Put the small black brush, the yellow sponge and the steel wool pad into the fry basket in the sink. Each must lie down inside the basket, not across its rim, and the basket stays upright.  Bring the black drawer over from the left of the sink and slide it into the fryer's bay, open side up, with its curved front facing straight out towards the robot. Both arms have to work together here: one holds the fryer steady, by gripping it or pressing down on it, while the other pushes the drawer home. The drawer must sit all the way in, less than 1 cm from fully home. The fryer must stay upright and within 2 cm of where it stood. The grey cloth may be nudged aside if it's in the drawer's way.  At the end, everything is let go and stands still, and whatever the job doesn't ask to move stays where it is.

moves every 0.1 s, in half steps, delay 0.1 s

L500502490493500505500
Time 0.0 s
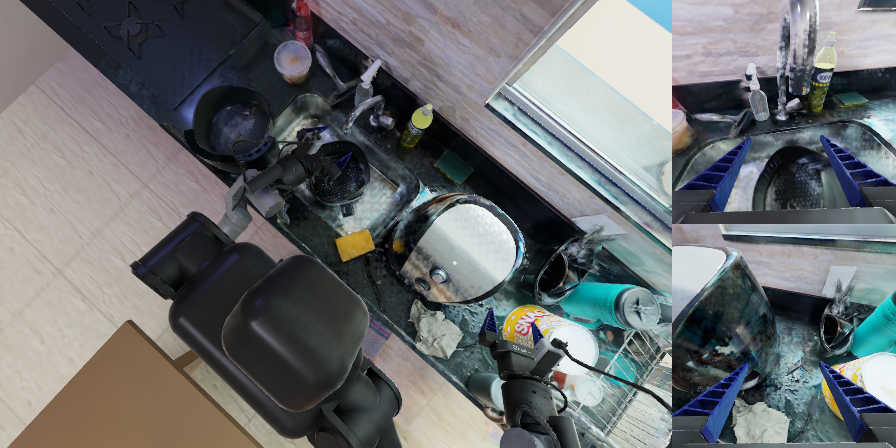C583 R609689214526556578594503467104e544658117 L508719335574526562564500423103e411713247

L499504482486500510500
L503502464472502517500e506504552
L501508449459502525500e514504588
L508502438458504529500
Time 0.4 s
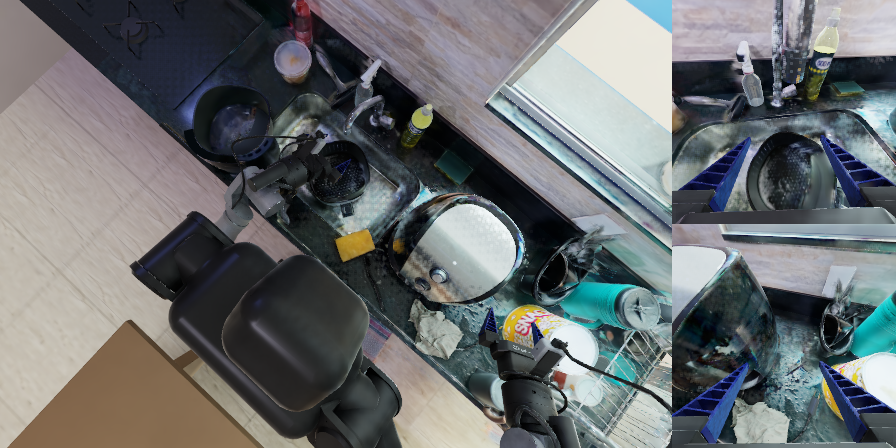C583 R609689214526556578594503467104e544658117 L507722329570545555564493424103e413714253

L508502434458506529500
L516506417460504531500e572490603
L518510404463502534500e573476607
L526516385474506532500
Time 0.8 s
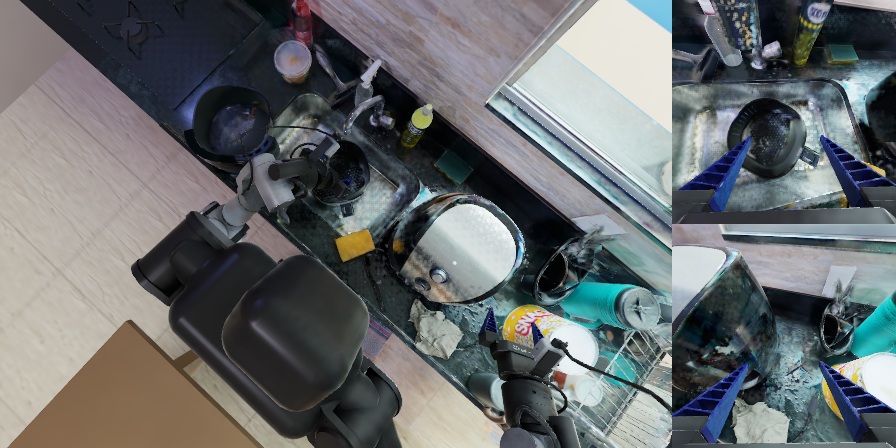C583 R609689214526556578594503467104e544658117 L508725312557575534566483427103e425712274

L529518381482504531500
L522530374489504535500e576354677
L521532370496502534500e631360625
L523534370500502533500e663378563
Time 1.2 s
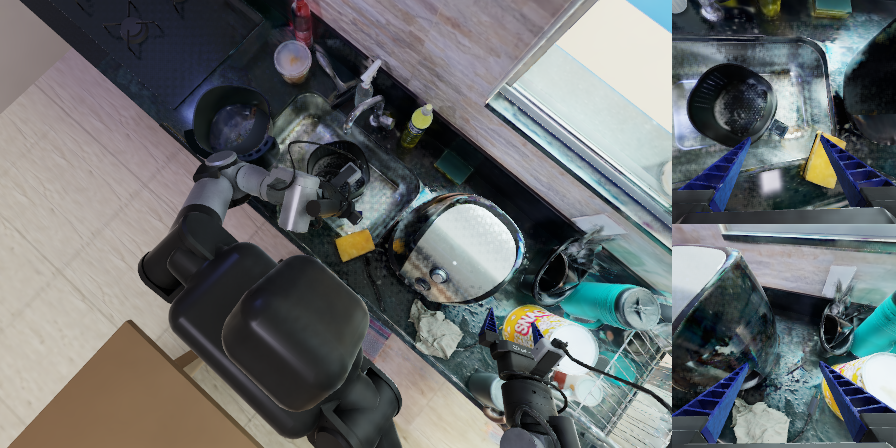C583 R609689214526556578594503467104e544658117 L515728288542588521568484429103e438695300

L527530377503504529500e670408506
L529520400504506521500
L526516417503504517500
L514512446502502511500e567472468
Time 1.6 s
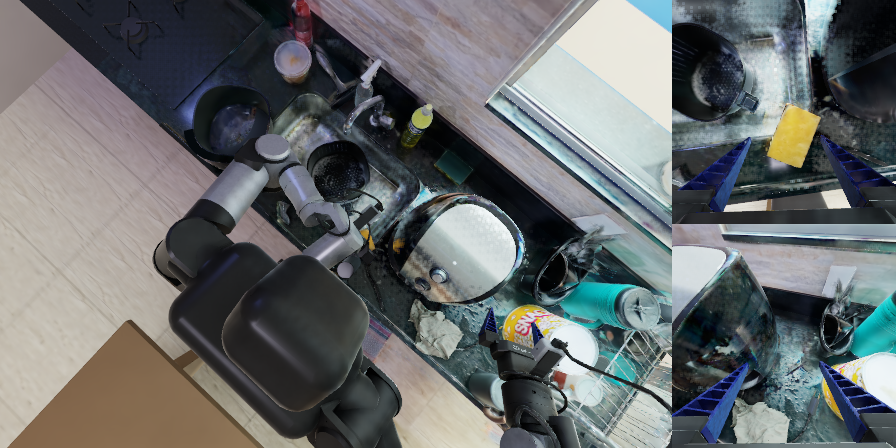C583 R609689214526556578594503467104e544658117 L520734263526595519569496428103e466679303

L510506469501500506500
L505504487
L501502496
Le504490503
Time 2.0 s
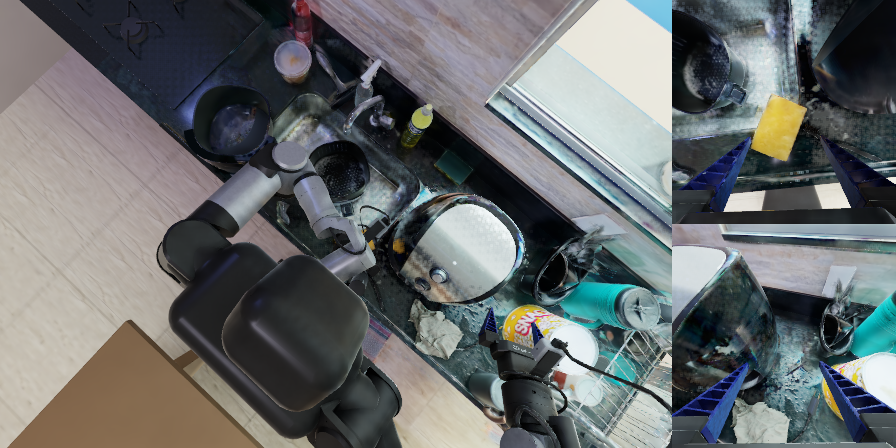C583 R609689214526556578594503467104e544658117 L521735257522596519569499427103e475677299

Le504490503
hold
hold
hold
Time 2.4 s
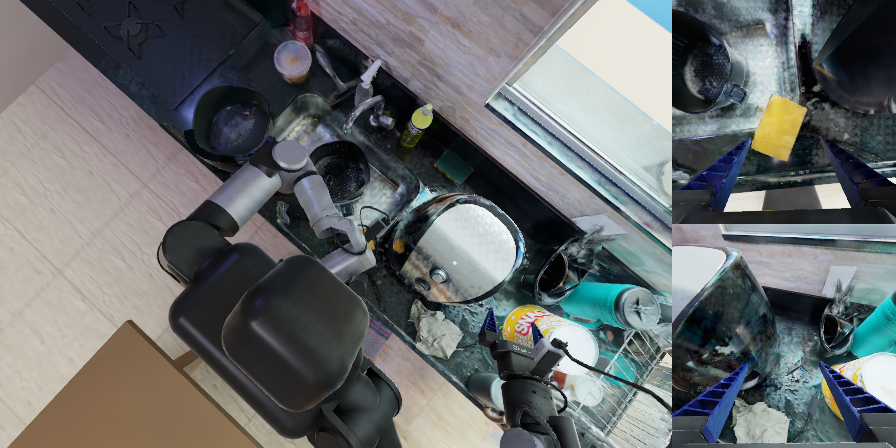C583 R609689214526556578594503467104e544658117 L521735257521596520569499427103e475675300

L495510505503516496490
L488518508503532493490
L482522507501536494494e468470541
L484522507501536494500e470462539
L490522508505532495500
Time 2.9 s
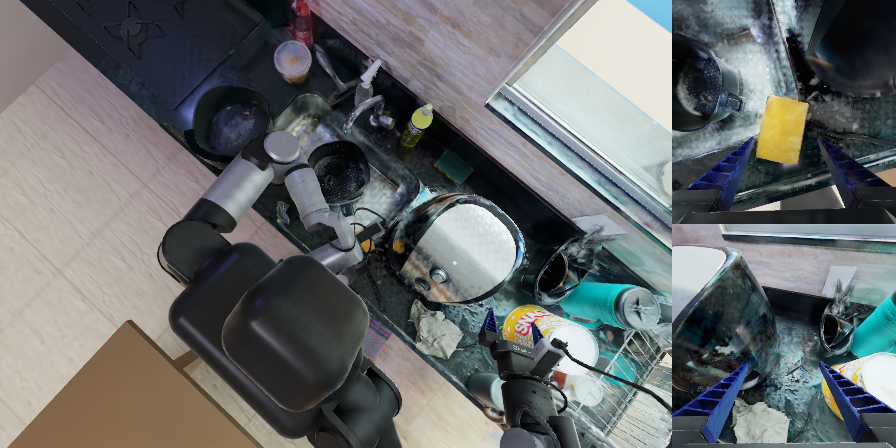C583 R609689214526556578594503467104e544658117 L520738258528595516555498416094e470673304

L492528500505528497500
L496528499502516498500
L496528501
L498528500
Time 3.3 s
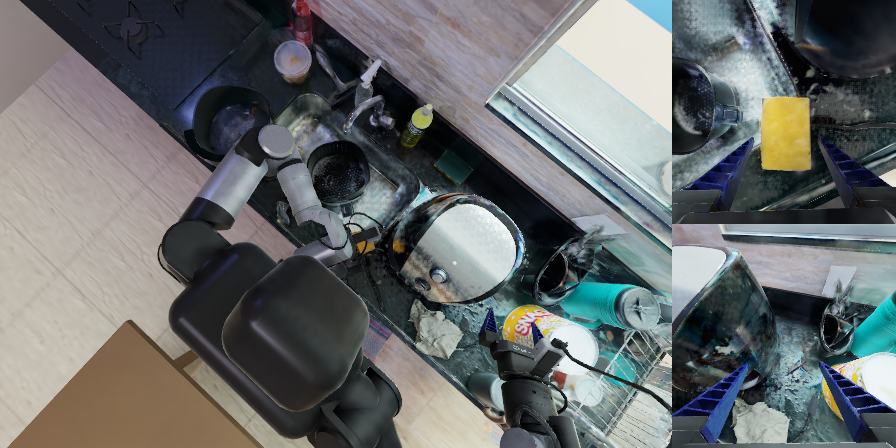C583 R609689214526556578594503467104e544658117 L518743259534593513538499407094e466671308

L498530498
L498518498498500500461e502498500
L498506500500500500461e504492503
L500500502500500500475
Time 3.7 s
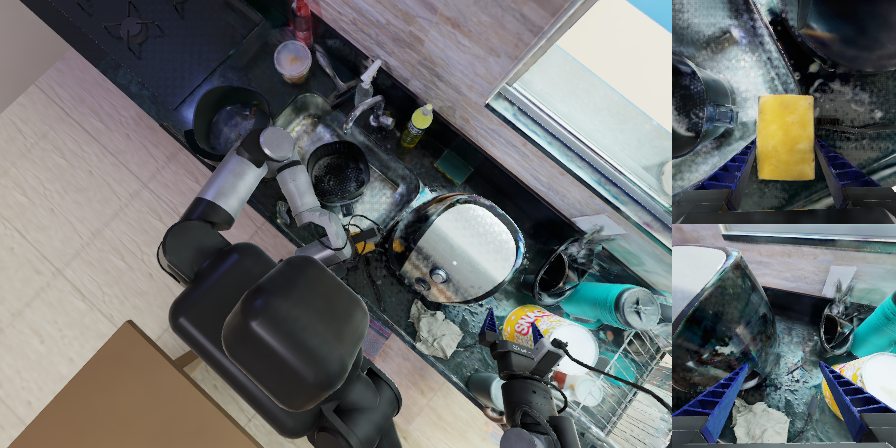C583 R609689214526556578594503467104e544658117 L518748259535593512538498407073e466673307

L500500498500500502490
L500500500500500500490
L500500500500500500490
L494480509
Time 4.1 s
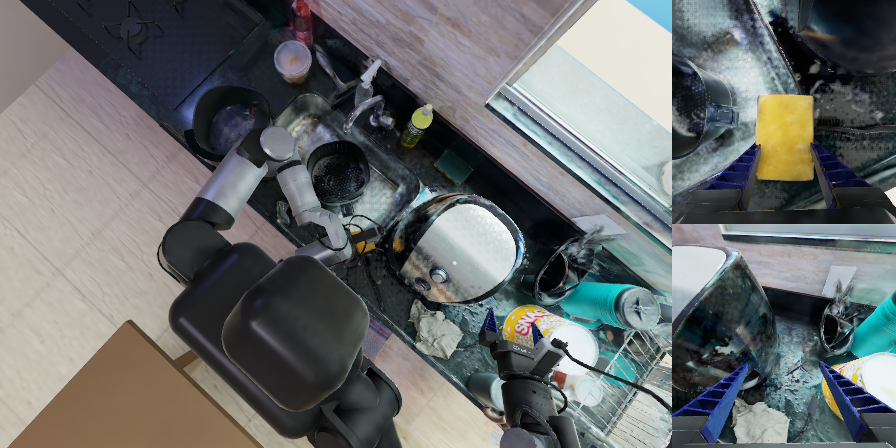C583 R609689214526556578594503467104e544658117 L518748259534593513538499407066e466672308

L490460519
L493448525
L492448523
L497468514
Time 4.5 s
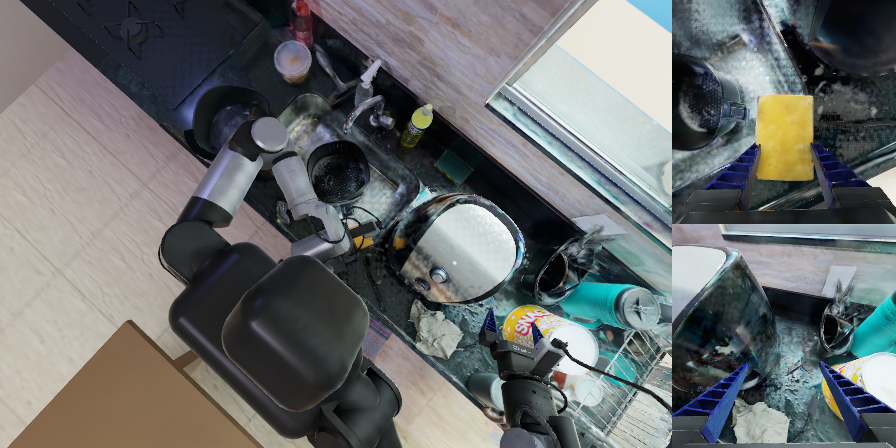C583 R609689214526556578594503467104e544658117 L516741263533593512538499408066e463668310

L503488505
hold
hold
L498502520
L496506542
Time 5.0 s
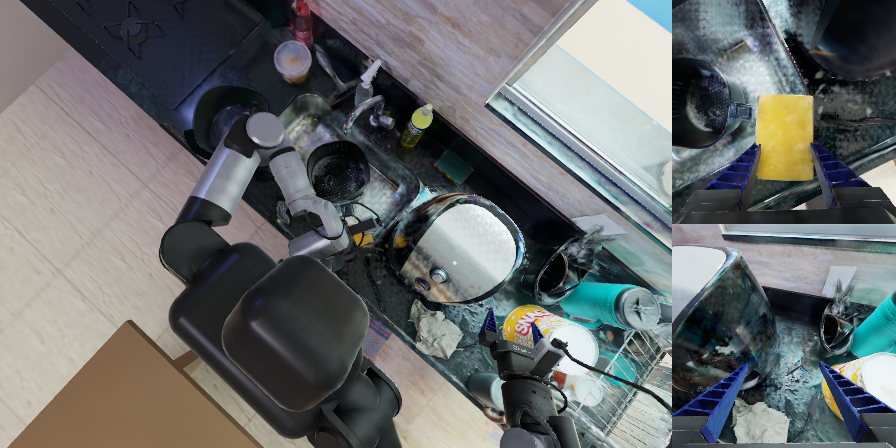C583 R609689214526556578594503467104e544658117 L516738265534593513538499407066e461665313

L493512580500502498490
L489516612
L486520630502500498490
L486522628505502497490
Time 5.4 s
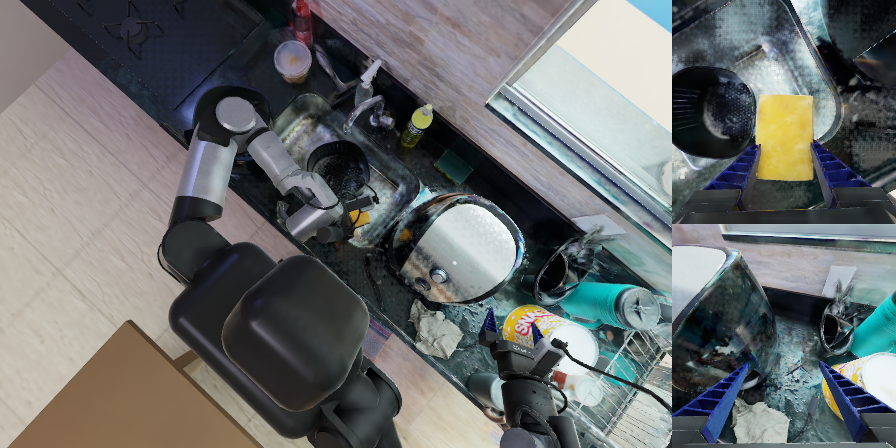C583 R609689214526556578594503467104e544658117 L514741283536593512535499406066e446661318

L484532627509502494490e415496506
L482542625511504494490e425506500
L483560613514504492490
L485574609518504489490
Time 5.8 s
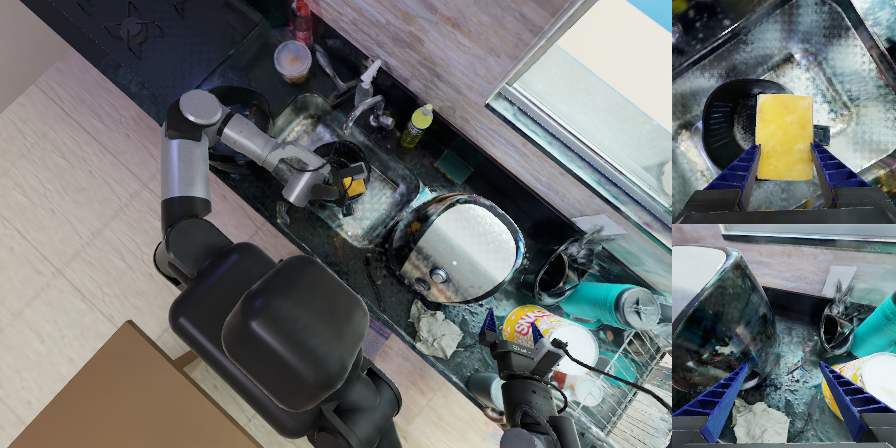C583 R609689214526556578594503467104e544658117 L512746305539590516531503405066e430659320

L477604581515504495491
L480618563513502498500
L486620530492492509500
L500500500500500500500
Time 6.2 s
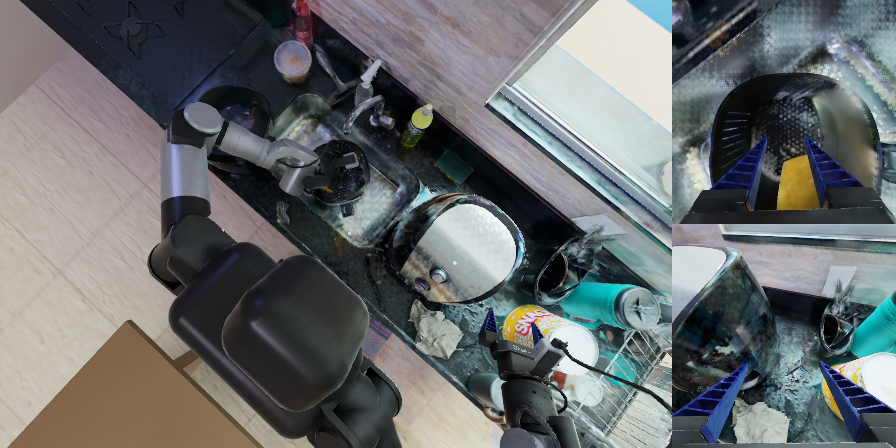C583 R609689214526556578594503467104e544658117 L510768324545586524529511405056e426668318

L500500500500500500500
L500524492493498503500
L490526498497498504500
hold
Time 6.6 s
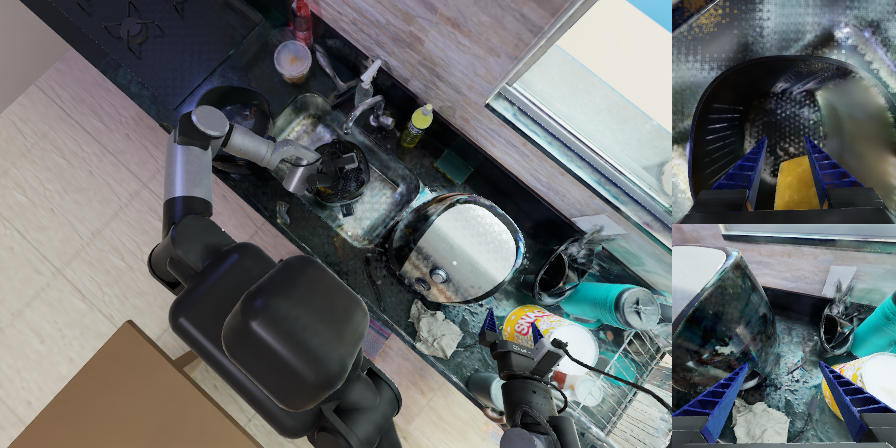C583 R609689214526556578594503467104e544658117 L509771324543587523530510405056e428670317

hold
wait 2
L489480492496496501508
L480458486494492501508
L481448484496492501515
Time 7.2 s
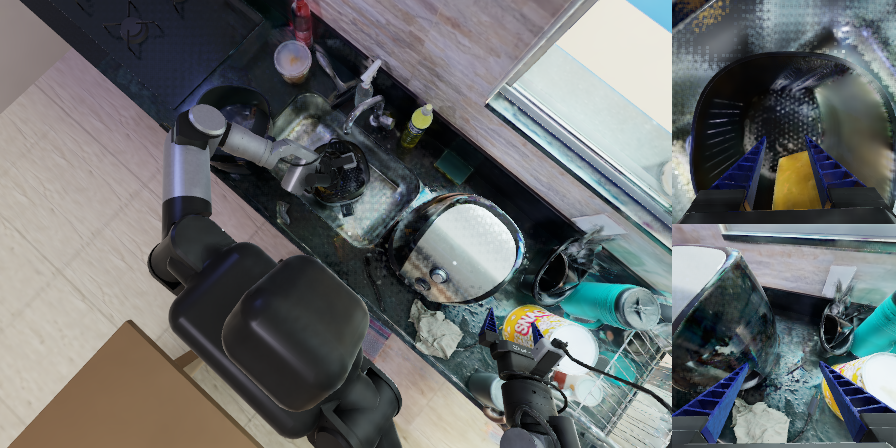C583 R609689214526556578594503467104e544658117 L507769323542588522532508406060e426668317

L478450477493490503511
L470458474491486502516
L466464473491482502511
L470480474491484502516
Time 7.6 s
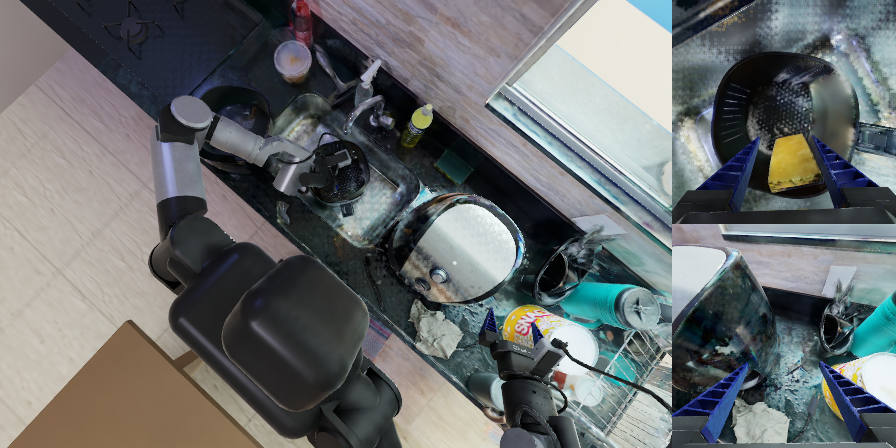C583 R609689214526556578594503467104e544658117 L501759319538590522542504409079e422662319

L483490483494490501511
L486496489496494501506
L487496492498494502500
L487496492497492504500
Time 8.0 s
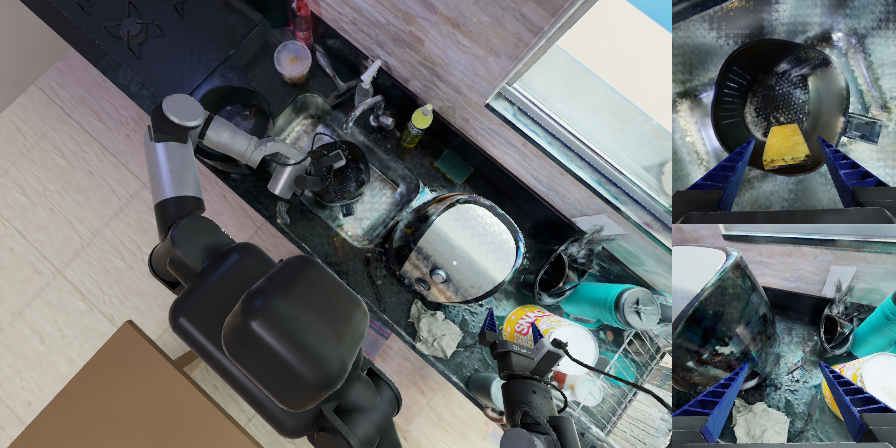C583 R609689214526556578594503467104e544658117 L498757315536591520548501412092e419660318

L487496492496494501500
L489496492496494501500e488504498
L493498495
hold
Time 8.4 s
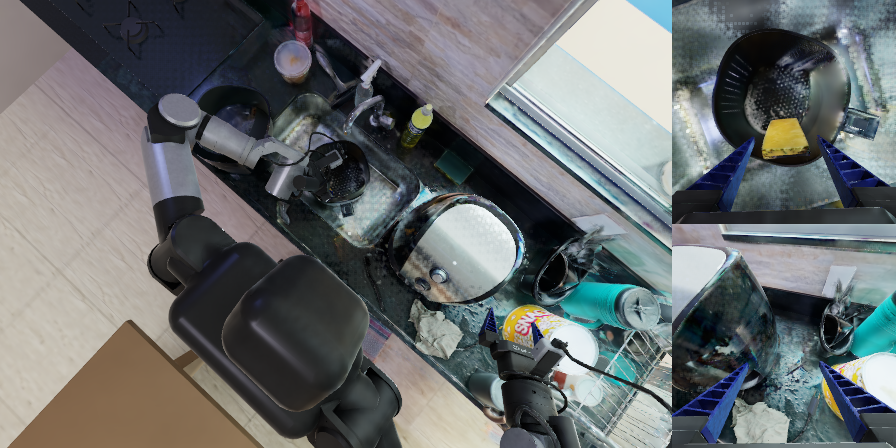C583 R609689214526556578594503467104e544658117 L495756314534592520552499415092e418660318

hold
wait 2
L496518499495496507495
L494534499491490515495
L493532503493490515493
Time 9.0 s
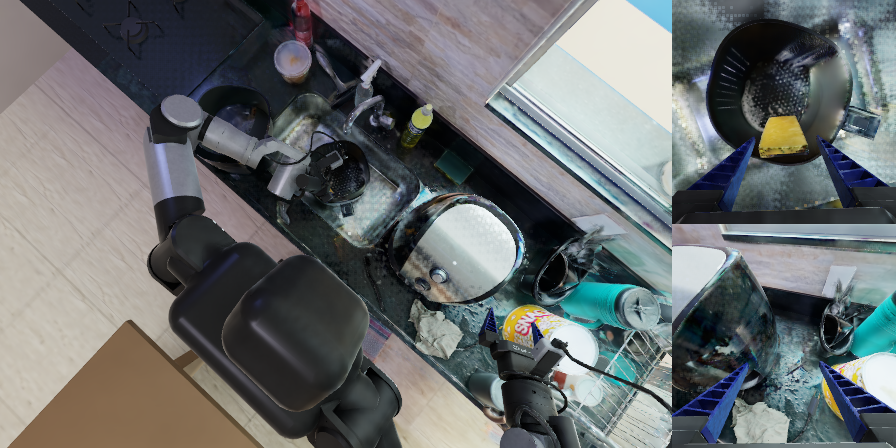C583 R609689214526556578594503467104e544658117 L495758313532593518553498415091e418661318

L494526501494494511495
L492522500494498509495
L490520498494500509500
L494510501497500506475
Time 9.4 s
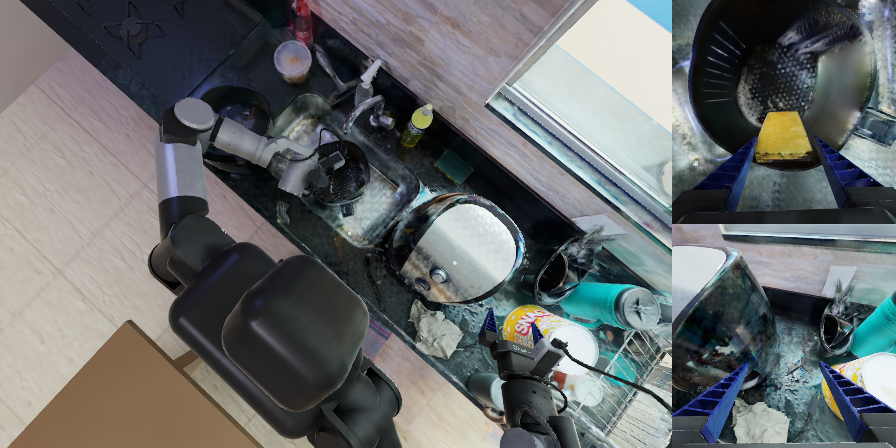C583 R609689214526556578594503467104e544658117 L493764312522597513557499418083e424665318

L497504504502498502476
L498502502502500500486
L498502498
hold
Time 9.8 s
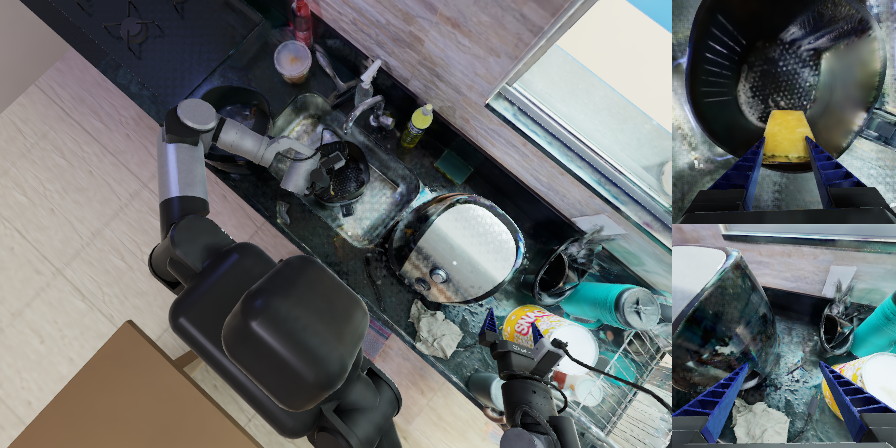C583 R609689214526556578594503467104e544658117 L493765313520597513558499418059e424665318

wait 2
L505496505503500494500
L510492510506500491500
L511492508505498493500
L513492507506498491500
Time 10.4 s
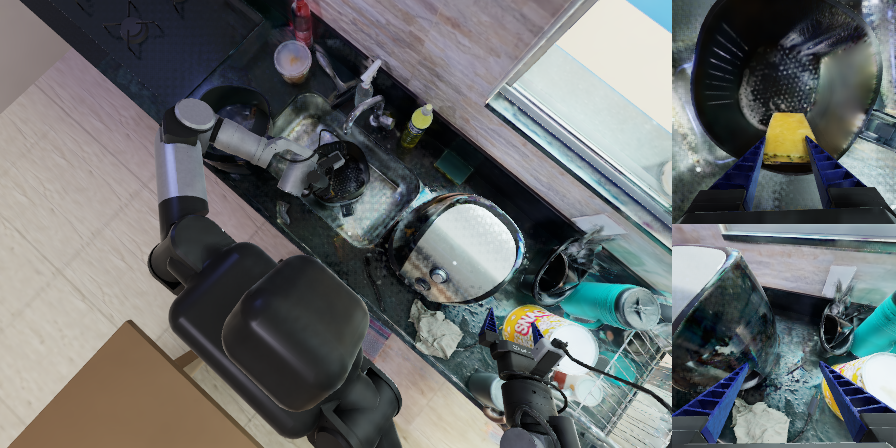C583 R609689214526556578594503467104e544658117 L494764314524596516557499418059e423665318

L513492507506500491500
L511494506503500493500
L511494506503500493500
L506496503
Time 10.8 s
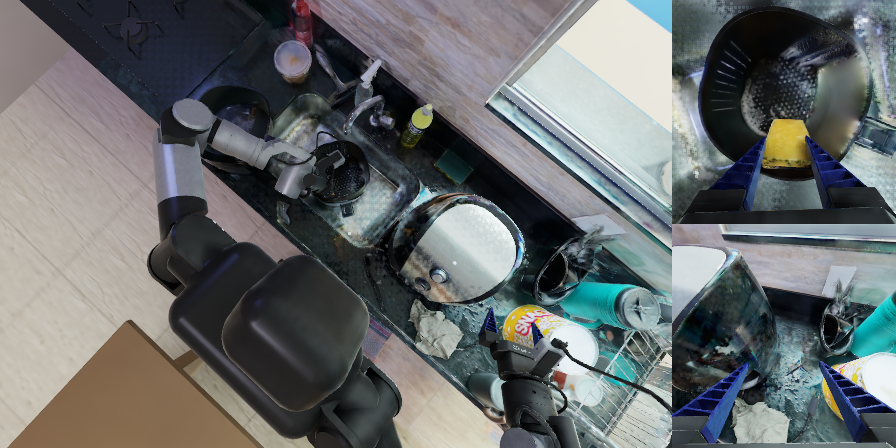C583 R609689214526556578594503467104e544658117 L496763315529594519557499418059e422665318

hold
L504498501
L504498501
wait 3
L501504496497502506512
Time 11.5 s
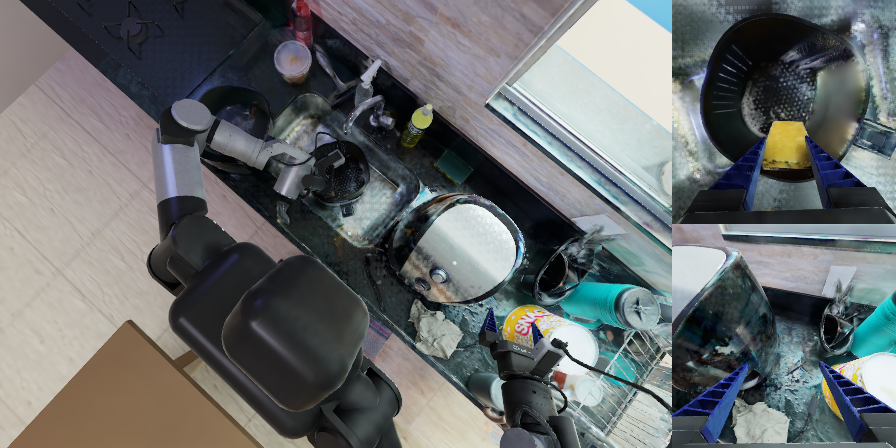C583 R609689214526556578594503467104e544658117 L496762315530593520558499418059e422665318

L499510494494506509512
L499512496494508511518
L495514493494506511512
L493512493496504509510
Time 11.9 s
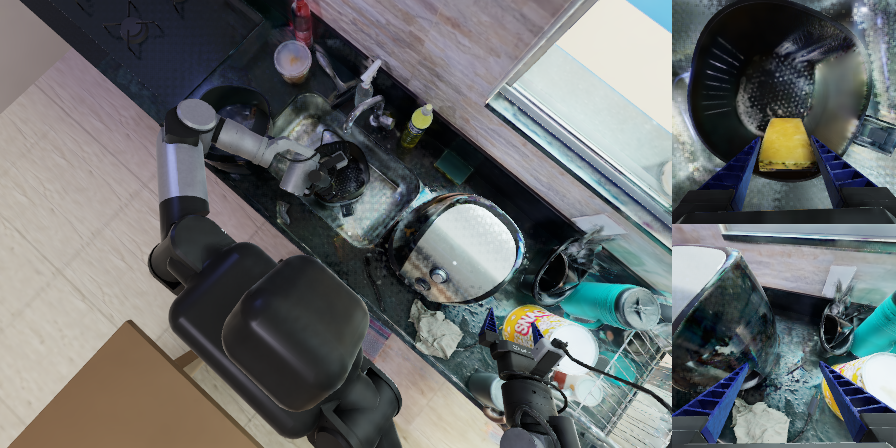C583 R609689214526556578594503467104e544658117 L497764314525596515554499416077e425665318

L487512493496504509500
L489510494497504507500
L489508496497502506500
L487508493497502507500
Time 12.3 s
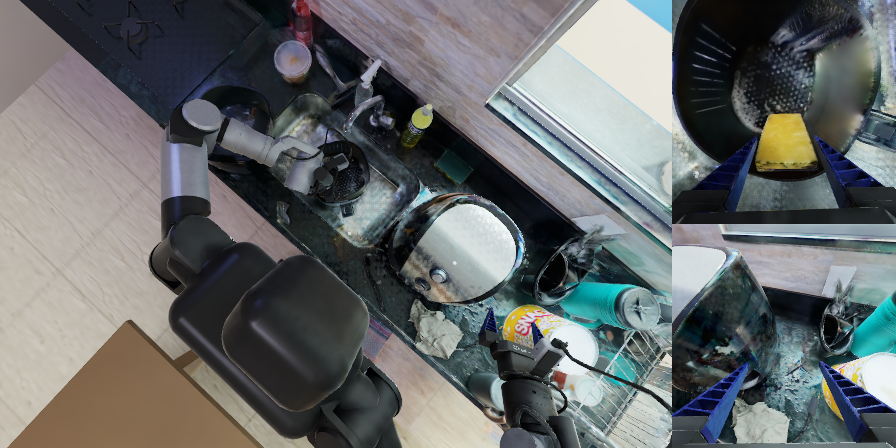C583 R609689214526556578594503467104e544658117 L495766312520597511552499415084e427666318

L485508493497502507500
L491506496
L494504499
L496504499
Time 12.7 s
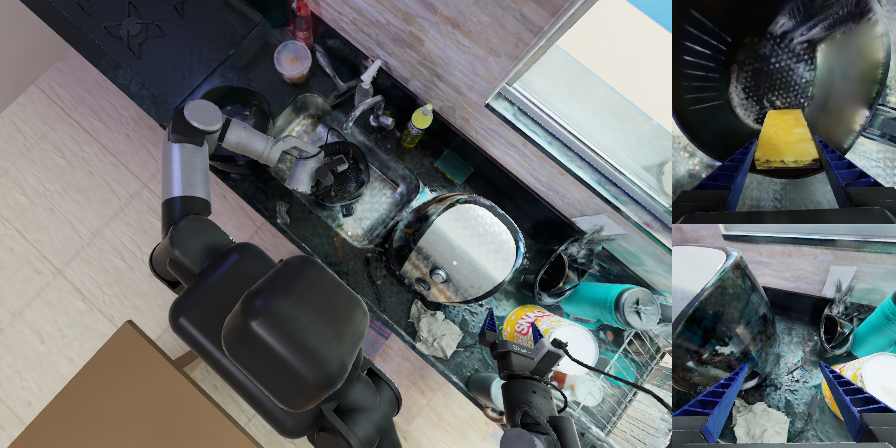C583 R609689214526556578594503467104e544658117 L493767311518598509552499414084e427666318

L496502499
L496502499
L496502497
L496502497
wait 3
L498500498500500500495
L497500495500500500495
L496500497500500500472
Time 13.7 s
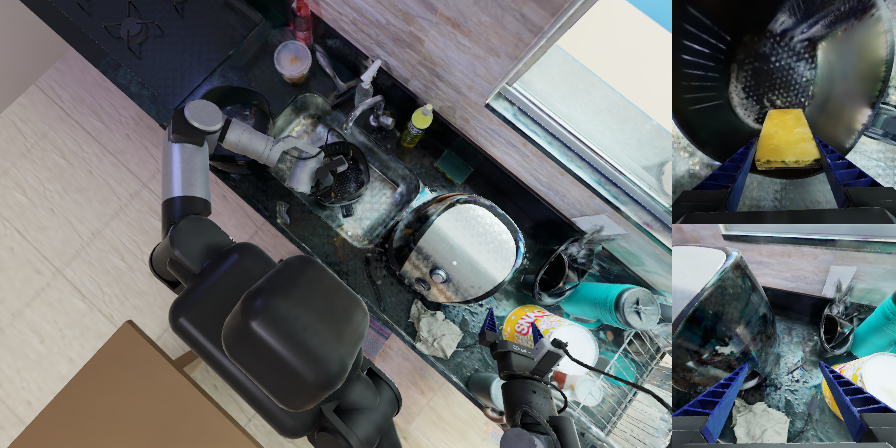C583 R609689214526556578594503467104e544658117 L493767311517598509551499414082e427666318

L498500502500500500475
L500500502500500500485
L500500502500500500489
L502500502500500500489
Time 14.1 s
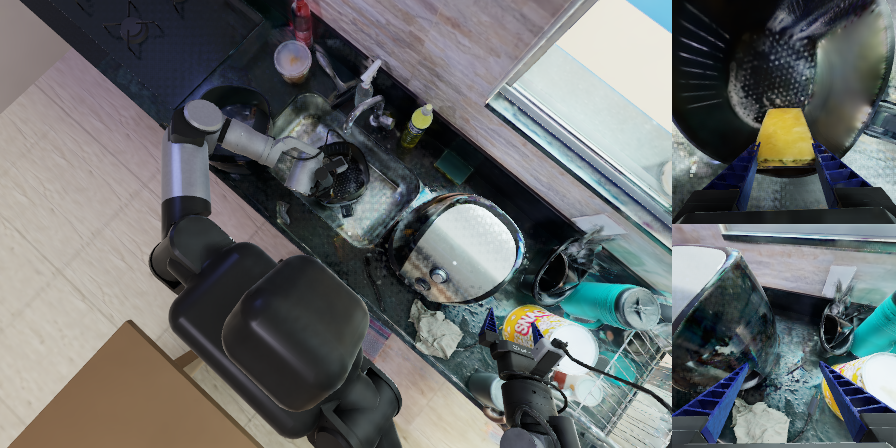C583 R609689214526556578594503467104e544658117 L492768310517598509551499414067e427666318

L502500502500500500489
L509496506503500494490
L515492507506500489490
L513492507507500487490
L510494502503500493490
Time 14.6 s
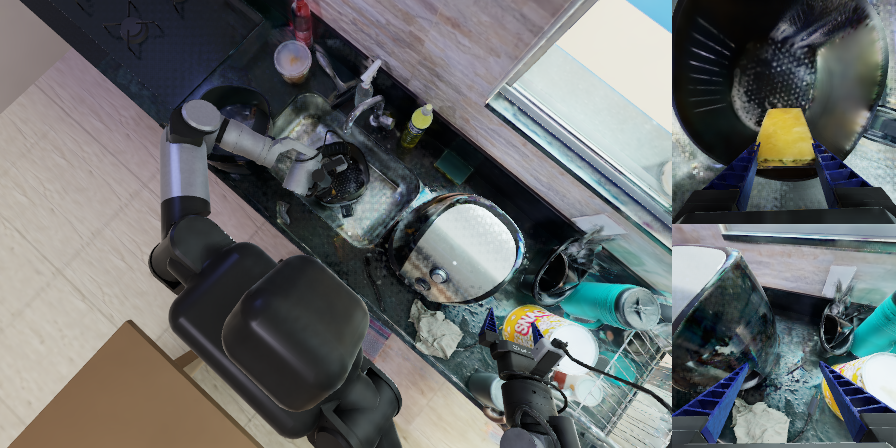C583 R609689214526556578594503467104e544658117 L494767312521597512551499414067e426666318

L510494502503500494490
L513492507506500491490
L513492507506500489490
L511494504504500491490
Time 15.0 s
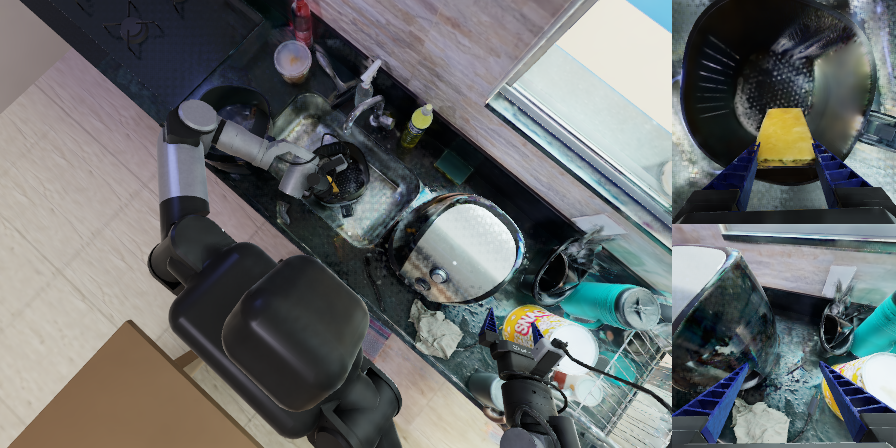C583 R609689214526556578594503467104e544658117 L496766313527595516551500414067e424666318

L508496501
L504498501
L504498501
L504498501
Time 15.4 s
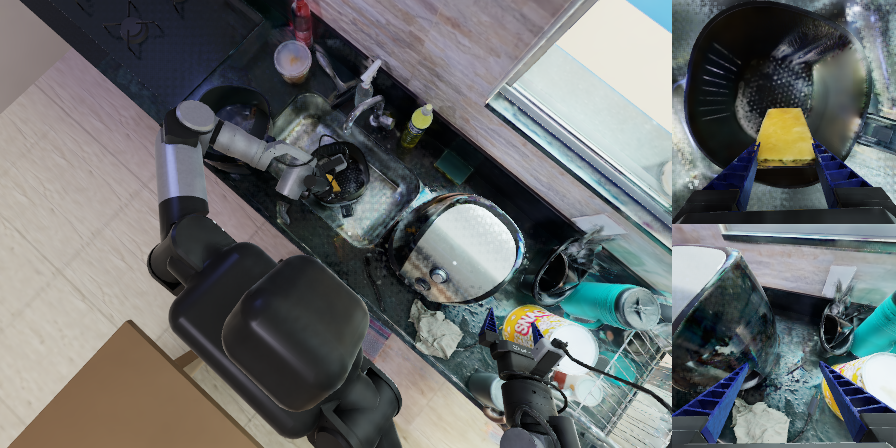C583 R609689214526556578594503467104e544658117 L497765313530594517551499414067e423667318

L504498501
L504498501
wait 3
L519506516506500491490
L536512533509500483490
L540518538510498481490
L539518540512498482490
L538520536512500482490
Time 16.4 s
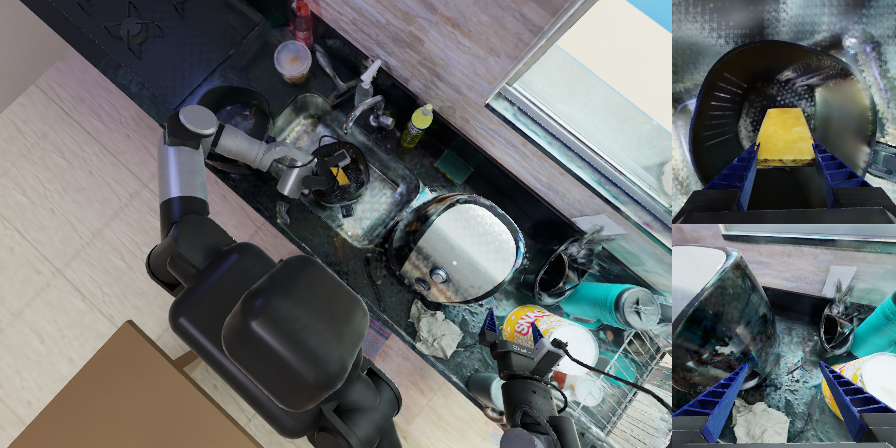C583 R609689214526556578594503467104e544658117 L505767320541588523551499414067e423670317

L538520538512500482490
L513524519503498494490
L490528500495498507490
L481530492492500513490
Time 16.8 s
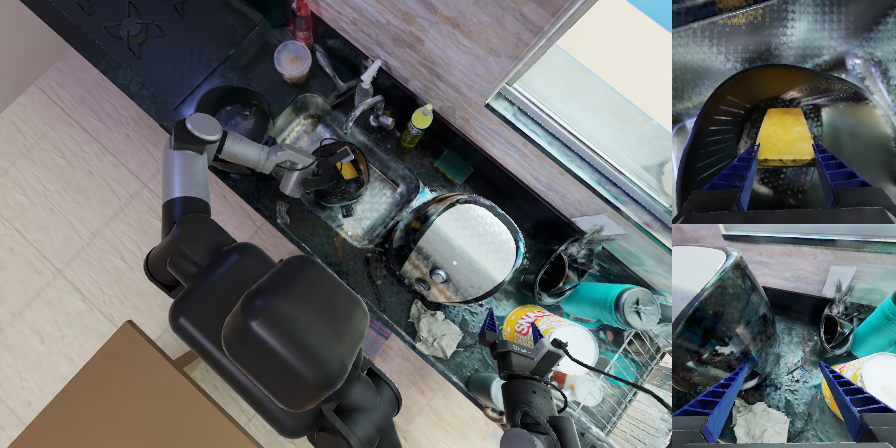C583 R609689214526556578594503467104e544658117 L511771326548583528551499414067e424675315

L472536487491500517490e513508498
L474536485490500519490e517508497
L478532486491500517490
L487520493494500511490
